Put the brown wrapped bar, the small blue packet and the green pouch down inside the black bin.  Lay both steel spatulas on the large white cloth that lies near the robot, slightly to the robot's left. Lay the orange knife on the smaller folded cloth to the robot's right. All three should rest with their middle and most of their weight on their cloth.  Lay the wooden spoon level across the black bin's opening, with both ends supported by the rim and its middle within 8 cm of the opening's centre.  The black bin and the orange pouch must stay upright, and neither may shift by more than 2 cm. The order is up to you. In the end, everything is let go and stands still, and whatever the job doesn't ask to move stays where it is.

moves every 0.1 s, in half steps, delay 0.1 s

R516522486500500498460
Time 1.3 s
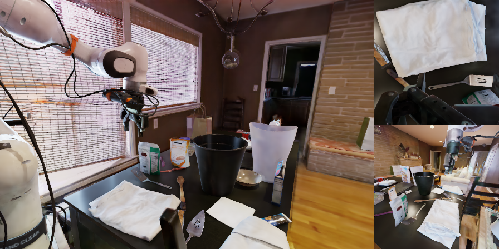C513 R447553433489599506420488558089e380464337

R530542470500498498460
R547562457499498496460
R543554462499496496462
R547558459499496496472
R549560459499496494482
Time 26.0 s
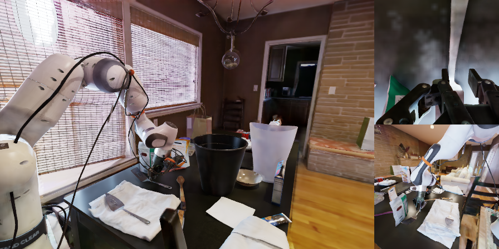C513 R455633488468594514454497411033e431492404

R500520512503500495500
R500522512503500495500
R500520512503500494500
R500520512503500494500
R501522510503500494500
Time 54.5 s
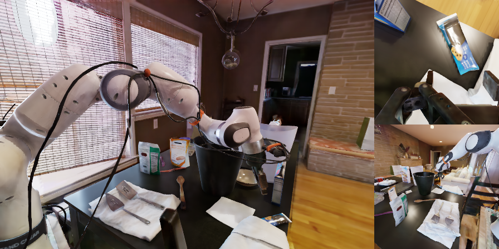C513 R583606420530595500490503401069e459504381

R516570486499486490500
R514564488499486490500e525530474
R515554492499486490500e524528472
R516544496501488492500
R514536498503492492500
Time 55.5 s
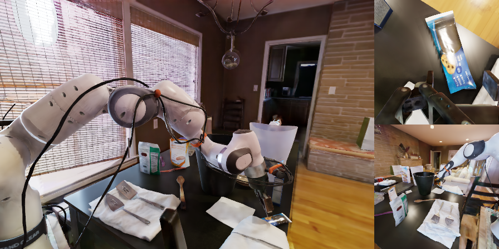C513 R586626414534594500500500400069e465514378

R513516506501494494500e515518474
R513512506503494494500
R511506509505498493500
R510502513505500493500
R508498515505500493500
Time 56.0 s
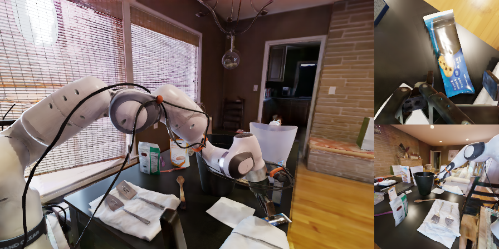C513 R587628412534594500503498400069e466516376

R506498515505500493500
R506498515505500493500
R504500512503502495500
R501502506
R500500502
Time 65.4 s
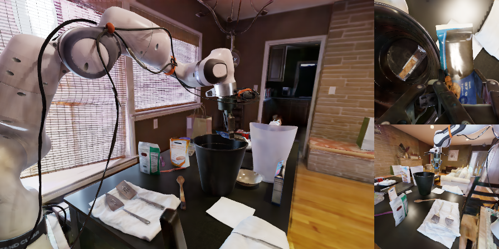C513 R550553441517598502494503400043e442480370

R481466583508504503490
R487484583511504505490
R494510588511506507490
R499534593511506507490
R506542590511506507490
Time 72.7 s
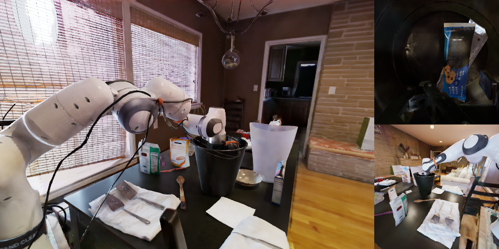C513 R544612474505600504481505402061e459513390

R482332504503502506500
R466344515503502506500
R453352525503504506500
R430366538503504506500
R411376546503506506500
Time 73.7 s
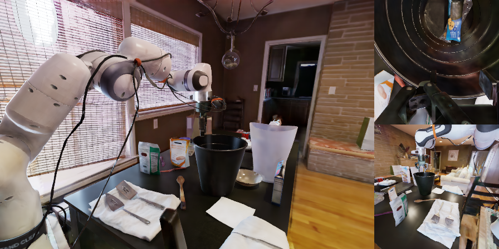C513 R522563484504600502480503402061e445492389

R426482532503510504500
R414482538503510506500
R426484534503508504500
R424486535503508504500
R420492537503510504500
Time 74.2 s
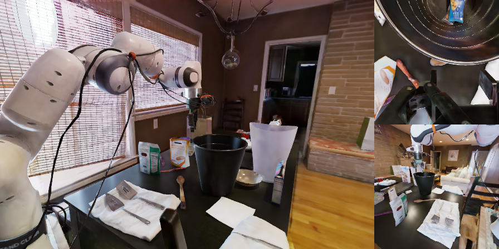C513 R510561489503600501479502402061e441488389

R411496541503510504500
R426496536503510504500
R425500539504508501500
R423502541504508501500e465480509
R417506546506510501500
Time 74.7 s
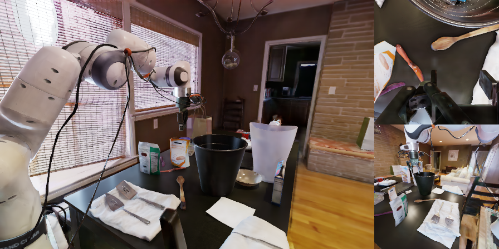C513 R497561494502600499478500402061e437485391

R433504541506510501500
R433508543506510499500
R433512543506510501500
R426518551508510501500
R438516545508510501500
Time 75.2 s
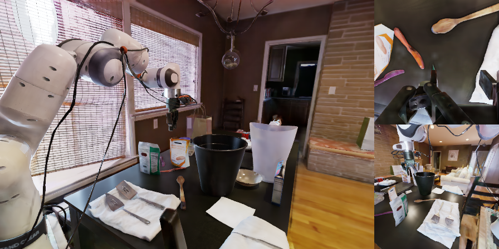C513 R481564500501600498477498403061e432483393

R436518547508510501500
R432520548508510501500
R424524553508510501500
R436518547508508501500
R434522547508508501500
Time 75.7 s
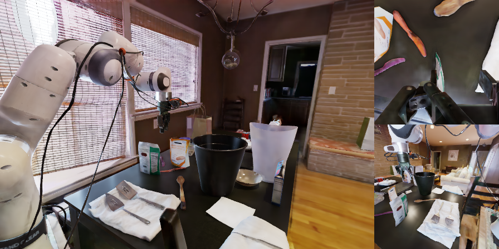C513 R469568505501600498476498403061e429483395

R432526550508508501500
R428532552508510501500
R440530551506508501500
R446530550506508501500
R458528548508508501500
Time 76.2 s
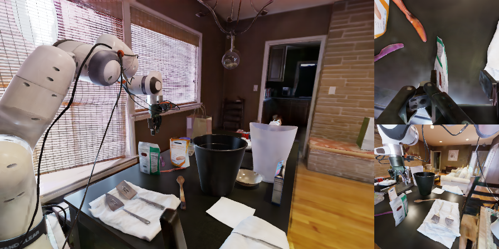C513 R456572510500600497474497403061e426483398

R466528547508508499500
R472526546508508499500
R478522543508506499500
R481518541508506499500
R485516540508506499500
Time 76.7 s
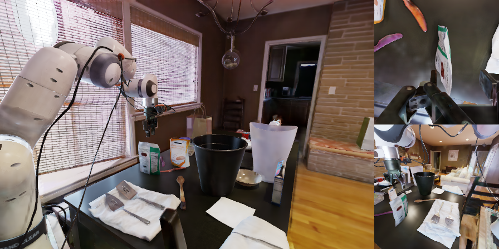C513 R449576513499600497474497404061e425485400

R487514538508506499500
R489514538508506499500
R487514538508506499500
R491512538508506499500
R495510535508506499500
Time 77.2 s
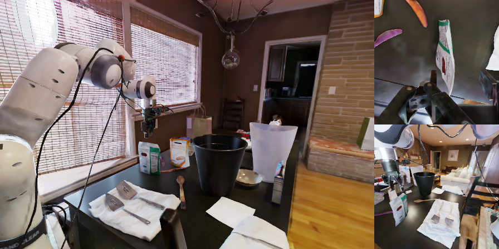C513 R446578514499600497474496404061e425485401

R501508534508506499500
R502506532508506497500
R504506532508506497500
R502506532508506499500
R502506528506506499500
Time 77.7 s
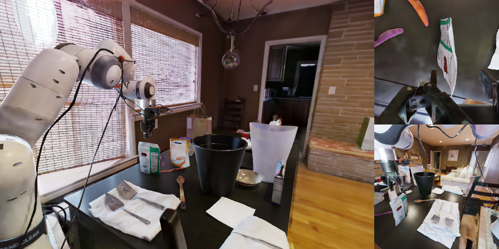C513 R445579516500600498472498404061e425486402

R503504520504504499500
R504500514
R503498508
R503496504
hold
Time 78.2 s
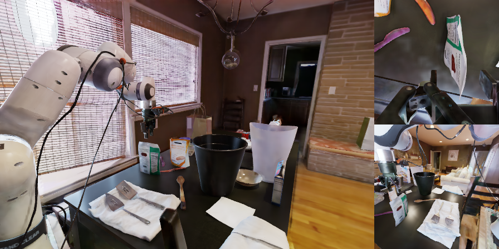C513 R446579519500600500471500404061e425487403

hold
R499500496
R499500496
R499500496
R499500496
R499500496
R499500496
R499500496
R499500496
R499500496
R499500496
R499500496
hold
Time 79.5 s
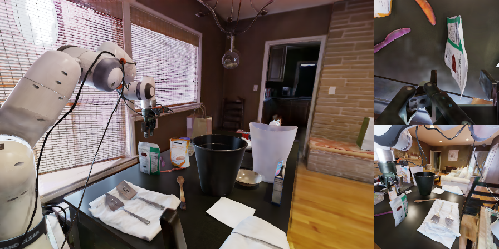C513 R446579519500600500471500404061e425487403

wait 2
R502514484500494500500
R502530469500488500500
R503542465500486500500
R506546469502488500500
R505542481506492499500
R503536490506494499500
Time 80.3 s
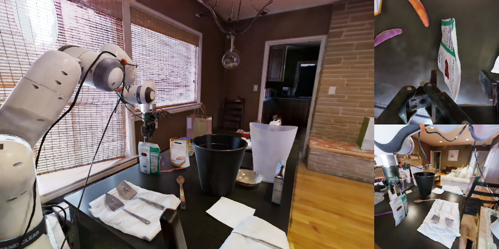C513 R446585515499600497474497403061e426487403

R501530496506494499500
R502526500506496499500
R502524502506496499500
R503524504506496499500
R503524506506496501500
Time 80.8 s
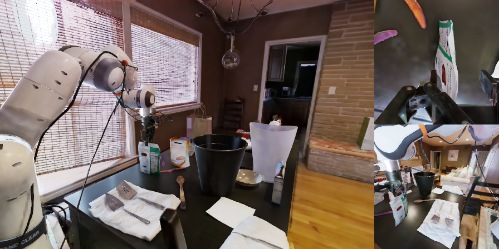C513 R446591513500600497476497403061e427487403

R501526508508498501500
R503522508508498501500
R503516508506498501500
R503508508506498499500
R501504508506498499500
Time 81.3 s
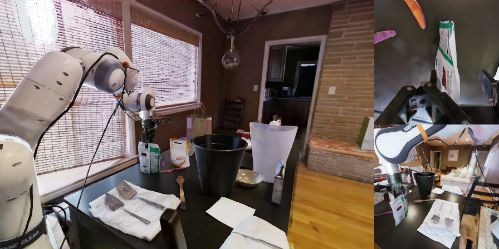C513 R446594513500600497476497403061e427488403

R501502508506498499500
R501502508506498501460
R501504506506498501460
R500502502504498499460
R500502498502498500460
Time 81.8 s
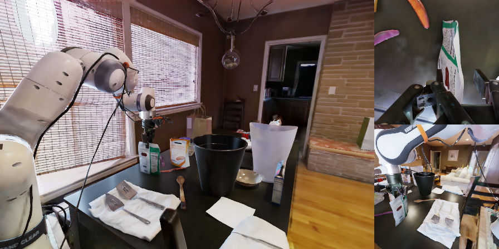C513 R446594514500600499476499403042e427488403

R500498498500498500463
R500496498500498500474
R500496498500500500484
R500496498500500500490
R498496498500500500492
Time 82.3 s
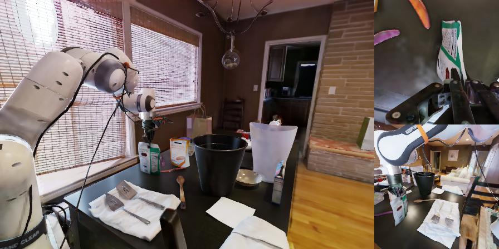C513 R446595514500600500477500403008e428488403

R498496498500500500493
R500496498500500500493
R500496498500500500493
R502496498
hold
hold
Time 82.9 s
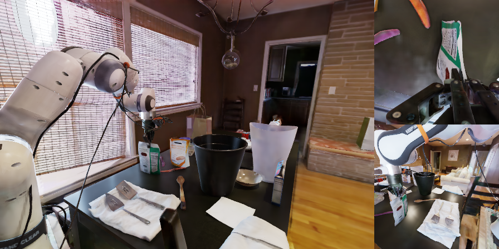C513 R446594514500600500477500403007e428488402

hold
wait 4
R502452498500504500493
R506406497500508500493
R519364491500522500493
R528342484498534502493
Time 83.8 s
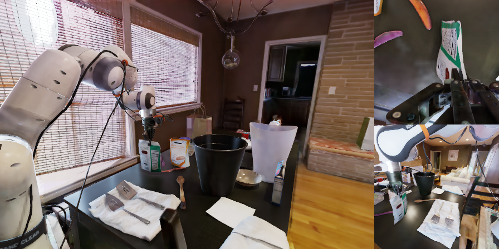C513 R448586514501600501475502403007e426485400

R541344478498548502493
R547356475499556504493
R555372474499560506493
R561382475497560506493
R569388474499562506493
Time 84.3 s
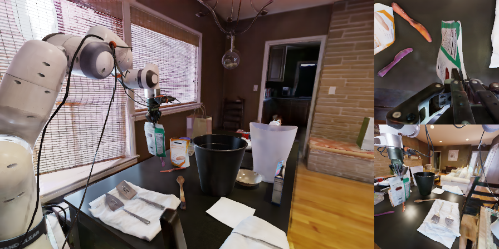C513 R457561509503600502451503413007e423479394

R571392476499562506493
R577396475499562508493
R579398473499562508493
R585404472501562508493
R590408476501562508493
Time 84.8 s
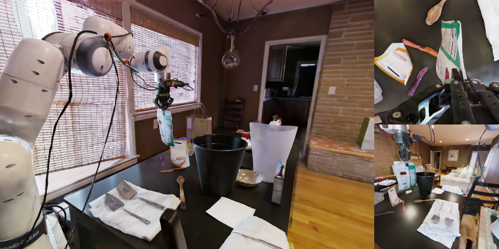C513 R473540502504600501424504435007e423478392

R592418477501562510493
R596426481503560510493
R592434479507558507493
R586440476511556505493
R580442467514556502493
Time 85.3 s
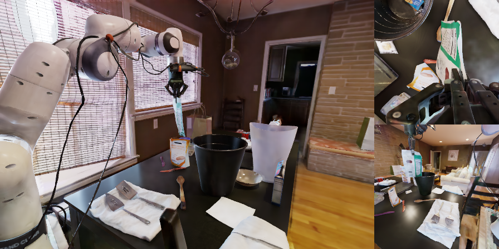C513 R493521493506600502405506468007e428481393

R575438459518556500493
R572440454518558500493
R572440452520558497493
R571450456520558497493
R571462460520558497493
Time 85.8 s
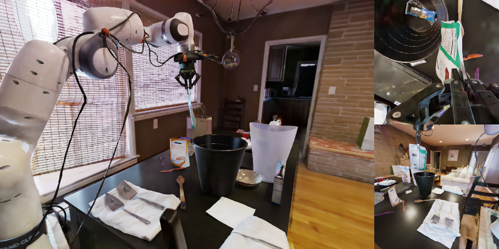C513 R507510484511599509401511498007e430480389

R570484464520558499493
R568500468518558502493
R567522471515558504493
R565538475513560506493
R564556481511560509493
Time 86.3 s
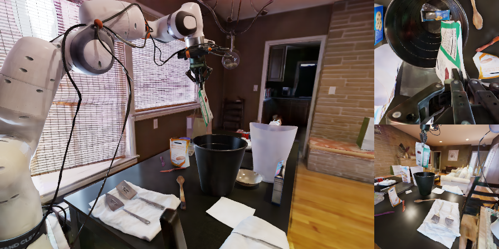C513 R521506476517597514406512533007e431478385

R563570487512558511493
R544562498509544509494
R541572506508540511494
R540578511508540511493
R540578513508538511493
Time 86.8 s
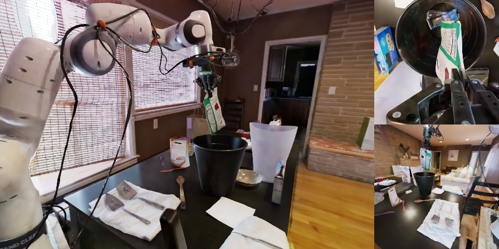C513 R531515471518598512419508559007e434480384

R540590515506536511494
R538598515504534512494
R537604517504532514494
R529584518503524510494
R523584521501518510494
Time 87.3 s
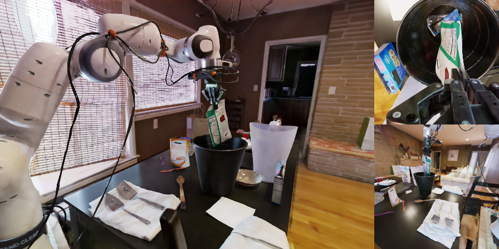C513 R538530470515598510432503573007e439484386

R519588524499514510494
R518596526499514510494
R518582526499512508494
R518588528499510508493e526550539
R516590530497506508494
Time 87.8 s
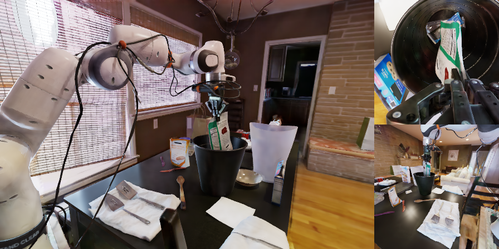C513 R541546470510599507436501577007e443490388

R517598532497506508494
R513582535499504506494
R513586535499502506494
R515590532499502506494
R512596531499502506494
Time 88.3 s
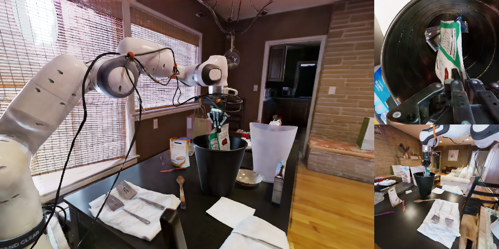C513 R543559471506600504437501578007e446495392

R512584531
R510580529499502504494
R510568527
R507560525
R507554525
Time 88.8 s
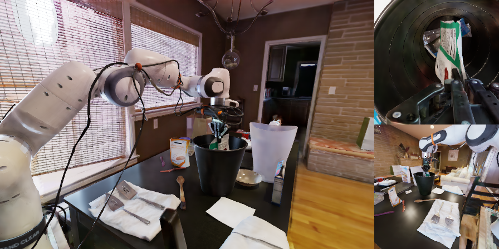C513 R544572473503600502437500578007e449501394

R505548524498502502494
R505542522
R505538522
R503538520
R503536520
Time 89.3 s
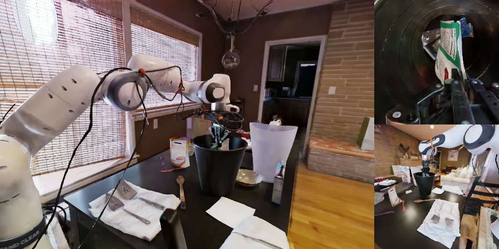C513 R545578473502600502437500578007e451504395

R503536520
R503532520
R502526518
R502522518
R502518518500502500540
